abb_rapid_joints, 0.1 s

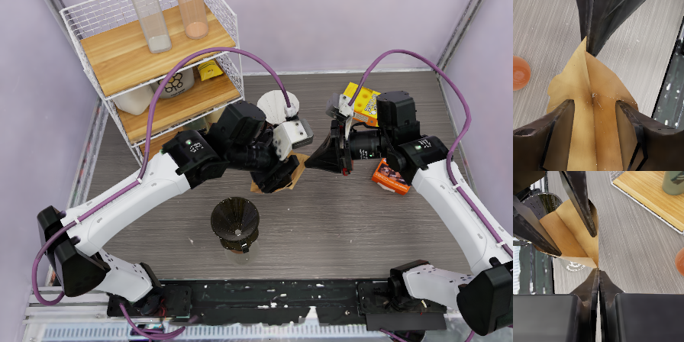R joints 17 67 60 -29 -60 -19, 232 -83 277, 13 95 -28, 96 -19 -21, 2. L joints -52 82 83 -40 15 13, 211 -29 273, 24 -75 -62, -95 -31 0, 39. Camera -179 6 958, 50 3 -87, -1 -100 -4
T_ROB_R: MoveAbsJ [17.0,66.7,60.4,-28.6,-60.4,-18.7], vmax, fine, tool0;
T_ROB_R: g_MoveTo 2.2;
T_ROB_L: MoveAbsJ [-52.2,82.1,83.0,-40.4,15.1,12.6], vmax, fine, tool0;
T_ROB_L: g_MoveTo 39.0;

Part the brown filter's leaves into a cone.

T_ROB_R: MoveAbsJ [19.1,65.4,60.8,-26.7,-52.7,-11.0], vmax, fine, tool0;
T_ROB_R: g_MoveTo 0.0;
T_ROB_L: MoveAbsJ [-54.5,81.5,81.9,-40.9,8.1,7.0], vmax, fine, tool0;
T_ROB_L: g_MoveTo 51.5;
